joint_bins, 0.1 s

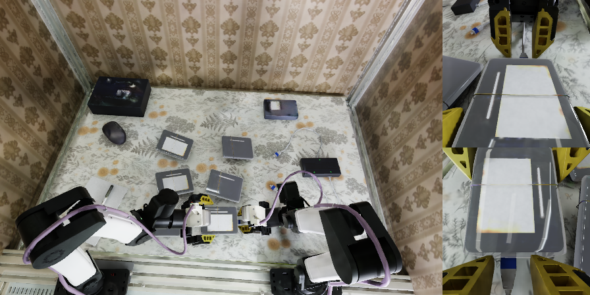R joints 10 86 15 6 -56 -74, 176 -126 30, 6 86 -51, 98 4 19, 30. L joints -54 98 23 45 27 26, 173 -28 51, 13 -88 -47, -99 -6 -15, 92. Camera -83 -50 884, 53 -1 -85, 0 -100 1

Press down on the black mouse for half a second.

124 118 135 105 128 119 82 132 110 133 101 129 130 255
